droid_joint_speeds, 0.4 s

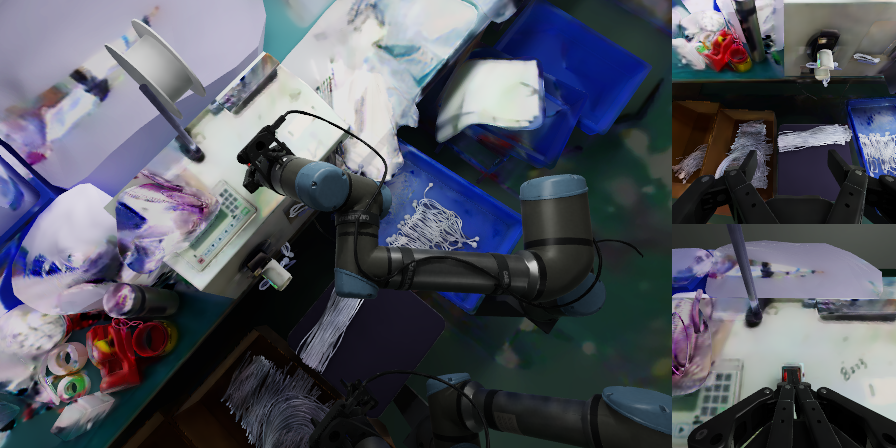R joints -53 -124 -48 -61 66 28, 825 55 358, 71 0 -71, 1 -100 0, 0. L joints -45 -54 -111 -85 72 40, 375 330 327, 49 0 -87, 1 -100 1, 87. Camera 477 189 1147, 14 -18 -97, -77 -64 0

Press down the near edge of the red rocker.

[0.00, 0.00, -0.03, 0.03, 0.00, 0.00, 0.99, 0.00, 0.00, 0.00, 0.00, 0.00, 0.00, 0.01]
